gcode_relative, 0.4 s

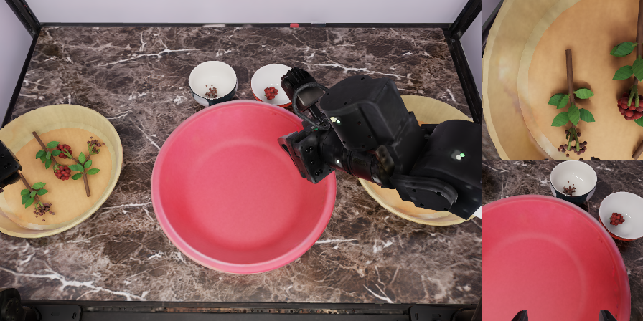R 274 -79 229, 58 45 -68, 61 -79 0, 48. L 236 440 115, 18 18 -97, 67 -74 -1, 28. Camera -2 2 706, 44 1 -90, 1 -100 -1

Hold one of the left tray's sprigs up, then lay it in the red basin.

T1 G91 G1 X-0.6 Y1.3 Z0.4 A0.3 B0.1 C0.2 S47.2
T2 G91 G1 X33.6 Y18.7 Z-32.6 A-1.7 B0.1 C1.8 S27.4
